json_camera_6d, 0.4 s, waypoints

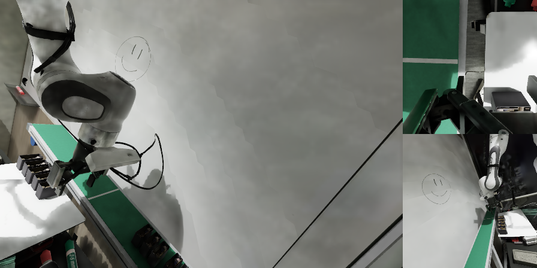R -364 158 466, -49 85 19, -38 -1 -92, 77. Camera 511, 45 -86 -23
{"arm": {"position": [-0.364, 0.158, 0.466], "rotation": [0.780, 0.529, -0.334, -0.385, -0.015, -0.923], "gripper": 0.077}}

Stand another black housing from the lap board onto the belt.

{"arm": {"position": [-0.421, 0.131, 0.457], "rotation": [0.792, 0.509, -0.337, -0.395, 0.007, -0.919], "gripper": 0.076}}
